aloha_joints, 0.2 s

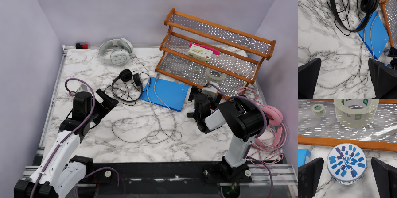R joints 24 106 26 62 45 12, 385 -254 56, 90 -37 -23, -38 -93 2, 88. L joints -11 51 30 -16 5 -52, 270 214 139, 77 -23 -60, 31 -69 66, 89. Camera -160 37 961, 50 0 -87, 0 -100 0
[-0.184, 0.882, 0.517, -0.279, 0.093, -0.902, 1.00, 0.420, 1.842, 0.451, 1.074, 0.787, 0.206, 0.99]

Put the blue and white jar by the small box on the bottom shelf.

[-0.184, 0.882, 0.517, -0.279, 0.093, -0.902, 1.00, 0.421, 1.962, 0.448, 1.221, 0.787, 0.212, 1.00]
